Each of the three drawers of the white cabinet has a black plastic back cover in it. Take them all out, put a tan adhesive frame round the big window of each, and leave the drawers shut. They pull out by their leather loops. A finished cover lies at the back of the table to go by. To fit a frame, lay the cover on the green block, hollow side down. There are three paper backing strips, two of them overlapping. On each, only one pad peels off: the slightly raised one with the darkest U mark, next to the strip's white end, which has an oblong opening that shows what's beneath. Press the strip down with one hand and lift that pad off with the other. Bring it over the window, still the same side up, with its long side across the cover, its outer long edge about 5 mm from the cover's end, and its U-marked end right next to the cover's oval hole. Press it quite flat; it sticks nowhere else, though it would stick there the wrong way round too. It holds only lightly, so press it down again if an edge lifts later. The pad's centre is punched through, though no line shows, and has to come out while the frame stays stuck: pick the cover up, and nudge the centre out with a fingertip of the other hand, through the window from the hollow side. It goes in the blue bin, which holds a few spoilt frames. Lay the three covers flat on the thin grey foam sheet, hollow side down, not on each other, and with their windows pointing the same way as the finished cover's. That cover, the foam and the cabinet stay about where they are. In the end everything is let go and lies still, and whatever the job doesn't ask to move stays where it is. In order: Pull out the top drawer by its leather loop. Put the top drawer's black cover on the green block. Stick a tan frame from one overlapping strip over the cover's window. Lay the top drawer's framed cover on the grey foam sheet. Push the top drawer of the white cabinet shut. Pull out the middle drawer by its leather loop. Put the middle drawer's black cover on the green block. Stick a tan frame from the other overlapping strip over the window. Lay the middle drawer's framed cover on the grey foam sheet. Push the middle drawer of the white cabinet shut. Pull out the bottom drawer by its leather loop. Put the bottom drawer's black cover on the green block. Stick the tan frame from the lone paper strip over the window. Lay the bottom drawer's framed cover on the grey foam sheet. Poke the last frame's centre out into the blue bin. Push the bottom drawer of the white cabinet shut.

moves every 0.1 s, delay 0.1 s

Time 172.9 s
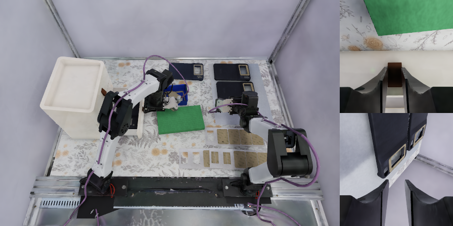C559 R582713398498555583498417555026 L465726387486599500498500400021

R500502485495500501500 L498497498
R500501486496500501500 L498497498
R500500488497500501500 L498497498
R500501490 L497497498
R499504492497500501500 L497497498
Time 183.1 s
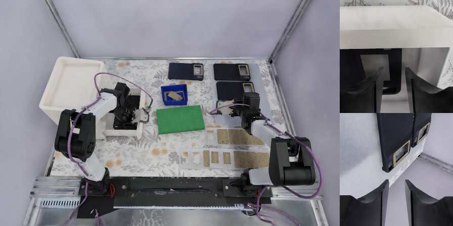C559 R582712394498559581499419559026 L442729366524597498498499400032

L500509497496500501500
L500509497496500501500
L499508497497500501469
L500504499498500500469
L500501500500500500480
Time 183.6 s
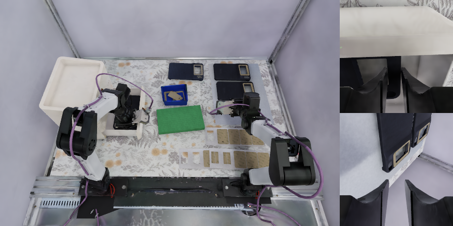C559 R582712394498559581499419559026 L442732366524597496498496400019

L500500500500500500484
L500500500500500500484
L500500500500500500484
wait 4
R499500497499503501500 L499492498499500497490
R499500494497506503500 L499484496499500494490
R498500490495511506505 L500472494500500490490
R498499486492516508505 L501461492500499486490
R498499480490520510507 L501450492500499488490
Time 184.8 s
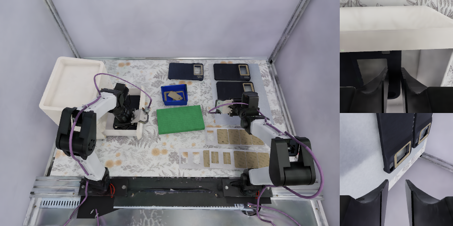C559 R581712393499560580503420560029 L441731365528596494498495400018

R500500476489524512500 L503443498502501490490
R501502471487526512507 L506441501503502493490
R502505469486527513500 L506443500503502495490
R503506468485527512506 L515447496501501497490
R503506467486527512500 L524450495
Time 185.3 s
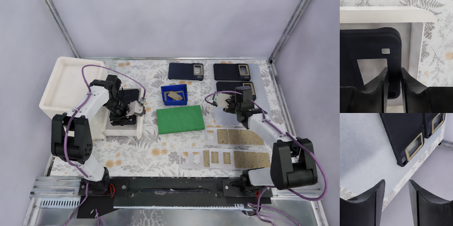C559 R578710389507568573528428564038 L442715365536593495499495400018

R504507471488522509500 L524459495
R504508472488520507500 L533467495501498499490
R504509473488519507500 L536474496500493499490
R502507475488519507500 L541475500501491499490
R501506475488518507507 L545479504501489499490
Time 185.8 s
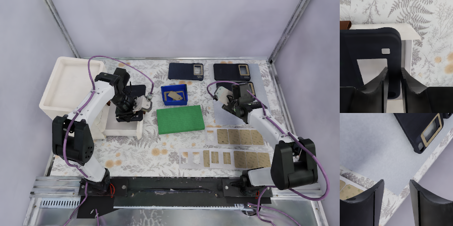C559 R577709383513576564550440562041 L453706364536593494497494400018

R501507475488518506507 L545485509501486499490
R502507474488518506506 L545490511501484499490
R503507477489515504500 L535492513502486499490
R503506477489515504500 L536490516504485499490
R502505476489515504500 L538488519505485499490
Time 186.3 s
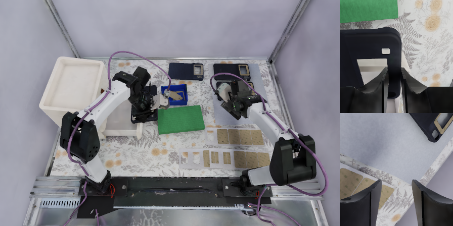C559 R576709379515583555566451557048 L469704362537593493507489401018

R501504476489516505500 L545488520506484500490
R501504478490513504500 L538489518506487500490
R501505477490513504507 L538489518506487499490
R500505476489514505507 L538489519506485499490
R499505475489515506505 L545488522506484499490
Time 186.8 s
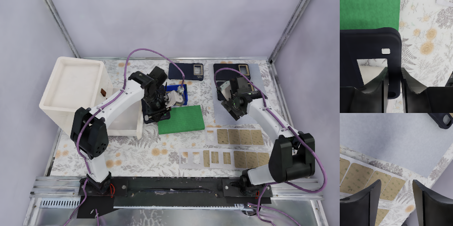C559 R576709376516587547577459550052 L483704364537593496519488403018

R499504478490513505500 L538488520506486499490
R499505477490513505500 L540489517506487499490
R499505476489514506500 L540488517506485499490
R499504476488515507500 L546487519506484498490
R499503478489513506500 L537488518506486498490
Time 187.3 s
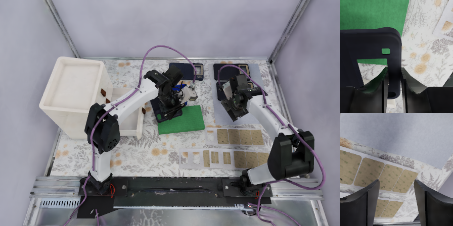C559 R574709372515591539586468541054 L498705367536593500532488406018

R500503476489514506507 L538491515505483498490
R501503473488516507507 L538492516505479499490
R501503473487516507505 L540491517506478498490
R500502472486519509500 L540494516505475498490
R498502469485521510500 L537497513504472498490
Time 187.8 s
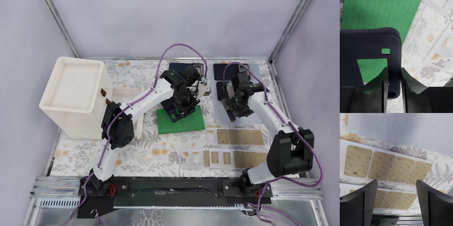C559 R573708368511595530593479530060 L513706370536593506547488413018

R497502466484523511507 L534497516505469497490
R496502465483524512507 L531498517505467496490
R495501466483522511507 L527499517505466496490
R495501468484521511500 L526498518506465495490
R496501472487515507500 L524497519507465495490
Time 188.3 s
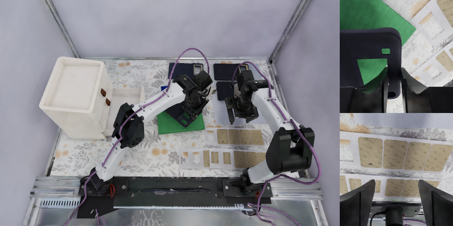C559 R571708362503599517600496506068 L524712370530594515575486435018

R498501477489510504500 L521497518507465496490
R500501481491506502500 L518496518506465496490
R501500484492504501500 L515496518506466496490
R502500485493503500500 L510497516506466497490
R502500486493503500500 L506498515506467498490
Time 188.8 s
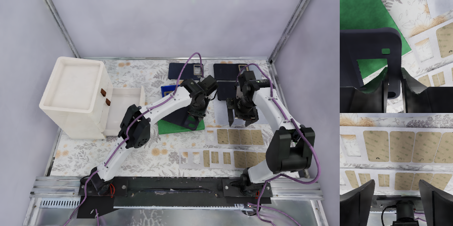C559 R570708360500599513600500499068 L529717371524595522592486462018

R502501487494502499500 L505494514506474498490
R502501490495501499500 L504495514506476498490
R502501494 L503495513506477498490
R501501497 L502495513506477499490
L502496512505477500490
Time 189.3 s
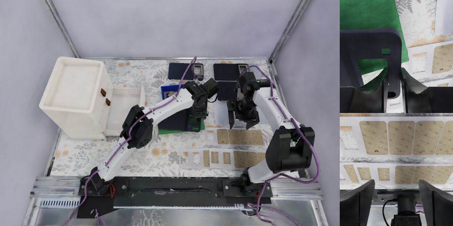C559 R571708356500600507600500497068 L530720372517595527598485489018

L501498511505477501490
L500496510505482501490
L498492509506487501490
L499488510507492500490
L499487510507495500490
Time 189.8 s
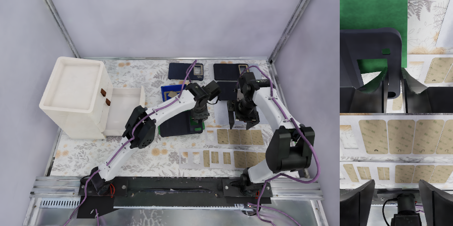C559 R571708356500600506600500497068 L530723372511596527599486508018

L499487510507496500490
L499487510507497500490
L500487509507497500490
L500487508506498500490
L501488505504499499490
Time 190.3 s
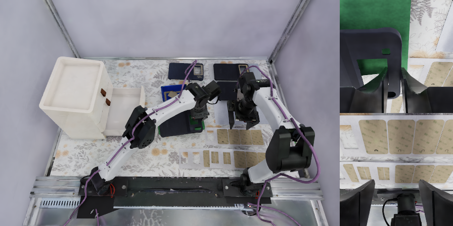C559 R571708356500600506600500497068 L530722374509595531599487511018

L501490503
L500494500
L500495499
L500496500
L500496500
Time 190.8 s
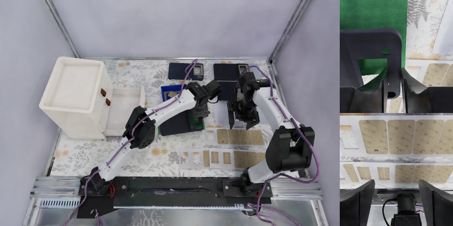C559 R571708356500600506600500497068 L530720375509594533598487511018

L500497500
L500497500
L500497500
L500497500
L501497499
L501497499
L501497499
L500498500
L501499499
hold
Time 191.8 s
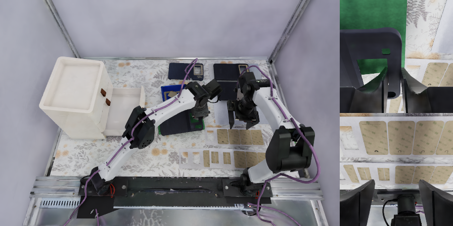C559 R571708356500600507600500497069 L530719375509594534598486511018

L501502499
L500502499
L500502499
L501508499499500501490
L501514500
L502521500499499503490
L502528500498499504490
L503533500498499505490
L503539500497499506490
L503538501498499505490
L502534501498499505490
L500526501499499504490
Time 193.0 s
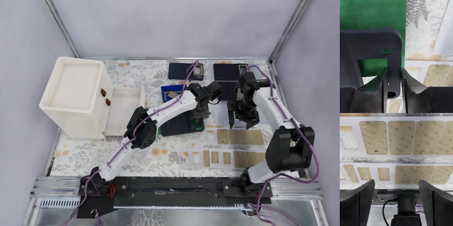C559 R571708356500600507600500497069 L531722375508594533599487511018

L500524502499499504490
L500524502499499504490
L500524502499499504490
L500522502499499503524
L500517501499499502524
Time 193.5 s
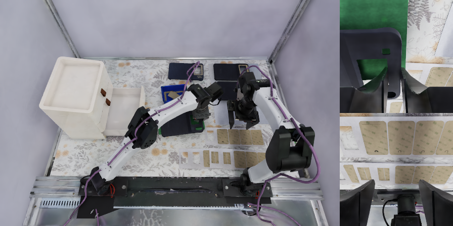C559 R571708356500600507600500497069 L531726375507594532599489511019

L499512501499499501523
L498506501
L498506500
L497506500
L498506500
L496495497
L496485493
L495472488
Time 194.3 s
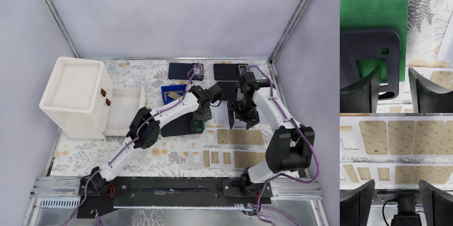C559 R571708356500600507600500497069 L532727375507595532599489511041

L494459484
L495462486
L494471489
L491482492
L491484495
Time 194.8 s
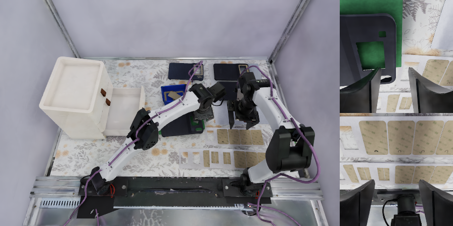C559 R571708356500600507600500497069 L532721372506595531599489512041

L493484497
L494483498
L495483499
L498483500
L500485500
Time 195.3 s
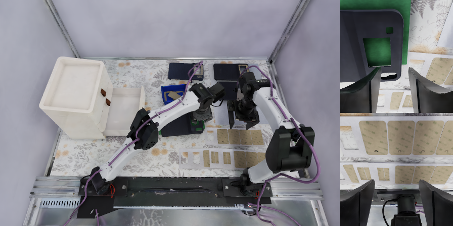C559 R571708356500600507600500497069 L530721371504595530599493512041

L501486501502500498500
L501489501
L501495501
hold
L500504500
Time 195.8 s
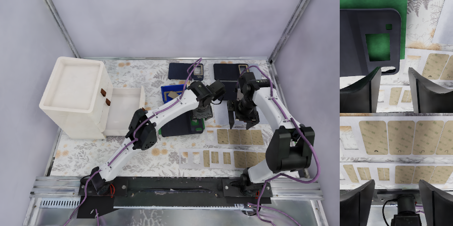C559 R571708356500600507600500497069 L530716371506595532599490512041

L500505500
L500505500
L500505500
L500504500
L500504500
L500504500
L500504500
L500504500
L502503498502502500500
L503502496504505499500
L506501492509509498491
L511494489514514496491
L518482489519519491485
L525476492523522488491
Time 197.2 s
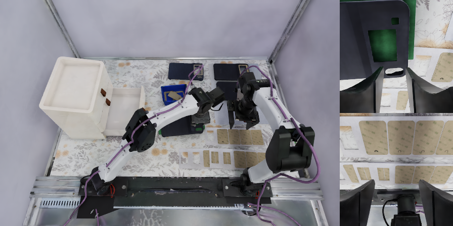C559 R571708356500600507600500497069 L529721366506593536600493503031

L525477494524522488486
L526480497525522488492
L525485497524522489488
L524487496524523490493
L525488495525523489492
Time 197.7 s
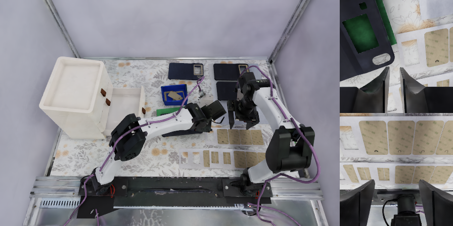C559 R571708356500600507600500497069 L534718360523583550597487478014

L525487494525523489500
L526489493525523488500
L527490493525523487500
R495505501 L527495493525522487495
R489511502498500501500 L527498492525522487495
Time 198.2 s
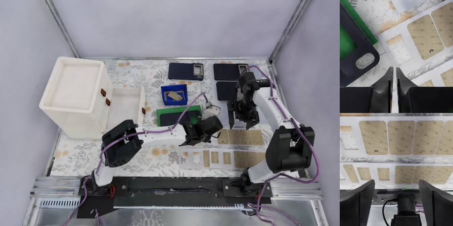C559 R571708356500600507600500497069 L538722354542569558586489450003

R480521504496500501500 L527499492525522487500
R472528506495501501500 L527498491524521486500
R473526507496501501500 L524494495520517487500
R477525507498502501500 L522495495517515488500
R482521507500503501500 L518500495514513491500
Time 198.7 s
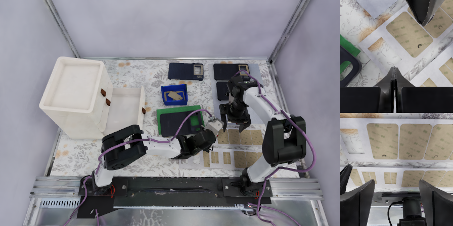C559 R563717356501600499600499499069 L544725351563550560571496430000

R484520507500503501500 L514508493512512493500
R486517505 L510512492509511496500
R489515505 L508510492506509497500
R493514504 L507505494504507497500
R495512504 L506503495503506497500
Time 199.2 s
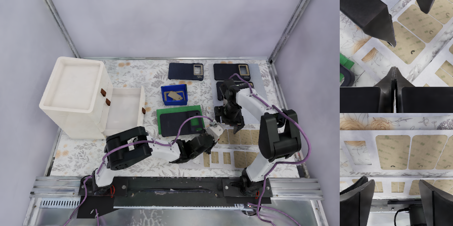C559 R560723357502600498600498498069 L547726350568542560566500425000

R495512503 L504506494502506498500
R495512503 L503508493501506499500
R495512503 L502508494501505500500
R495511502 L502505496500503500500
R495508502 L502500498
